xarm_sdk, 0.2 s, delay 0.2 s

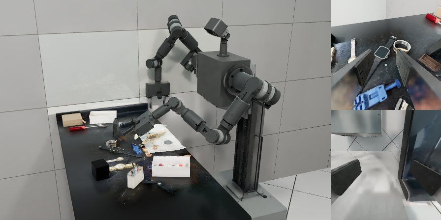R 251 -408 39, 3 0 -100, 100 2 3, 86. L 585 84 77, 78 -21 -58, -27 -96 0, 37. Camera 946 1680 811, -32 -88 -34, -94 34 0
right.set_servo_cartesian([250.8, -408.0, 38.9, 178.2, -0.1, 91.0])
right.set_gripper_position(850)
left.set_servo_cartesian([584.9, 83.7, 76.6, -179.6, -54.3, -15.7])
left.set_gripper_position(368)

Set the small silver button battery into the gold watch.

right.set_servo_cartesian([250.8, -408.3, 38.8, 178.2, 0.0, 91.0])
left.set_servo_cartesian([588.2, 82.5, 76.9, -179.8, -55.0, -15.2])
left.set_gripper_position(358)
